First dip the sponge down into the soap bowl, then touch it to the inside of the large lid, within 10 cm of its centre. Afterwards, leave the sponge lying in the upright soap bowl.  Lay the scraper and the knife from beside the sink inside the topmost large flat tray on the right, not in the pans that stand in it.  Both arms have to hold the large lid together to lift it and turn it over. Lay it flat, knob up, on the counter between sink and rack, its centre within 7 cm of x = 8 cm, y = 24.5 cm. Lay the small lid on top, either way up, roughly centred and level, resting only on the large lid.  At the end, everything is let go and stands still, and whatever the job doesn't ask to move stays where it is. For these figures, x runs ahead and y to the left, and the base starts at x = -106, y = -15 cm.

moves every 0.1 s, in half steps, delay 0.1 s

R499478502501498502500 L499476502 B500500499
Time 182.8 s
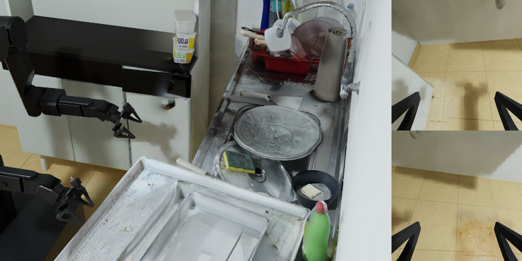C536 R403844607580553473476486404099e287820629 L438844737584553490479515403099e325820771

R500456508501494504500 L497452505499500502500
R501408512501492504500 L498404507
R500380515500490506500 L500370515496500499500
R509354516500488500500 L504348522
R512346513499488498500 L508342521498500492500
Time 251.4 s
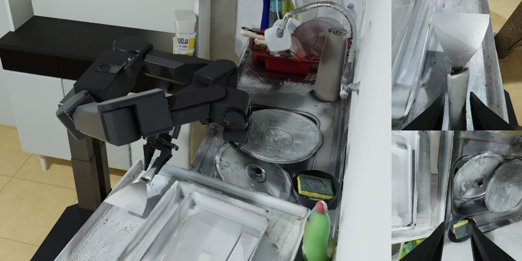C536 R530731562506594534524466591033e450682533 L467759566468569435407491536033e525726661

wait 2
L496512501
L492524502
L491548505501500502490
L490560507
L488550510
L492538509
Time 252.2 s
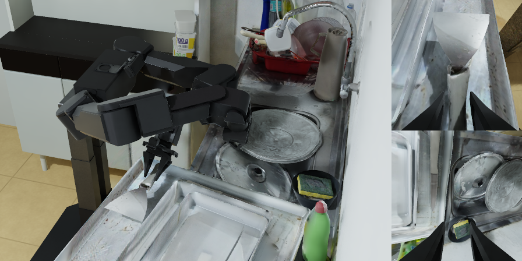C536 R530731562506594534524466591033e450682533 L466768565468569435407489535033e525730660

L497534505
L497534505
L500532506
L503526503e501522504
L503518503e501520504
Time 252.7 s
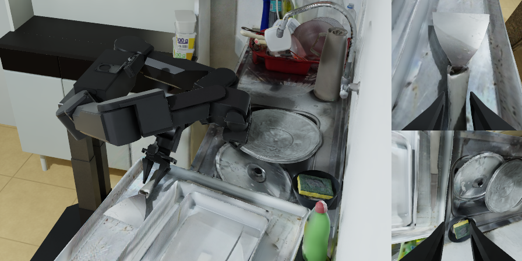C536 R530731562506594534524466591033e450682533 L465773565468568435407491536033e525734660

L503520503
L507518502
L507522502
L507524502
L509518502
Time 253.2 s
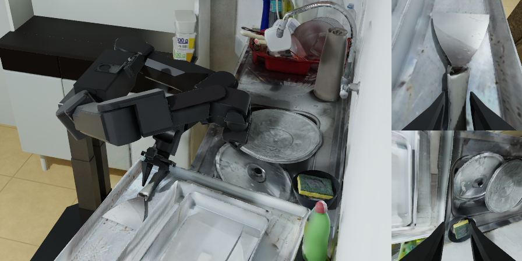C536 R530731562506594534524466591033e450682533 L464775566467568435408490537033e525737660

L509516504
L509516504
L509516504
L509516504
L509516504
L507514502
L507512502
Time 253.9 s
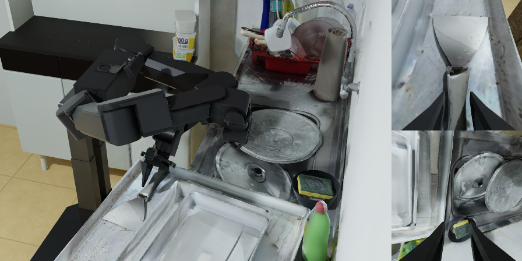C536 R530731562506594534524466591033e450682533 L464776565467568434408490537033e525737660

L507512502
L507512502502500499514
L507512502502500499514
L507512502502498499513
L506498500
L506498500
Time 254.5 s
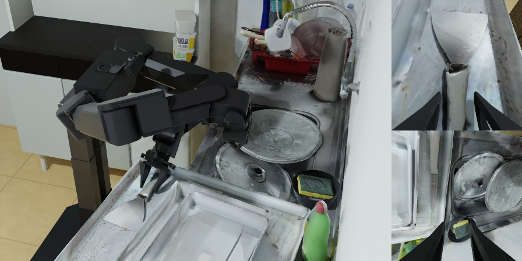C536 R530731562506594534524466591033e450682533 L464778566466568435408490538044e525738660

L506498500
L504498501
R503504503502500501500 L506476505
R508506506504500501500 L507454508
R518514513508502500500 L509432516
R524522518510502499500 L502412522495504497500
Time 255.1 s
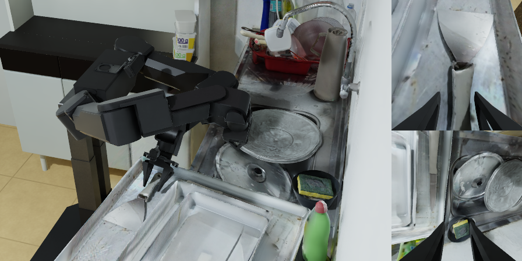C536 R531730563508593536524463590033e451682533 L467773567469570436407490535045e526735662

R525528520511500501500 L496416524494506495500
R527528521513500501500 L511444538494510487500
R534526524516500497500 L526468553494512479500e516472556
R532528524515498500500e532516510 L538480558493508477500e518480563
R531530522513500500500e532514511 L533482557492510479500
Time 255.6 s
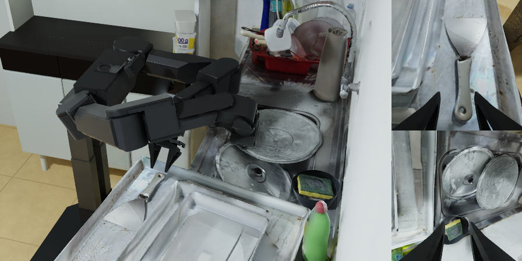C536 R538735569509588547522452585033e456686534 L475764576474571435408502538045e529727673

R533528520510502499500 L529482558493514475500
R531532520515500500500 L536486560492512473500
R520528511509500504500 L519490538496506485500
R521520515509502502500 L516494541498508486500
R528518523512500499500 L520492548496514478500
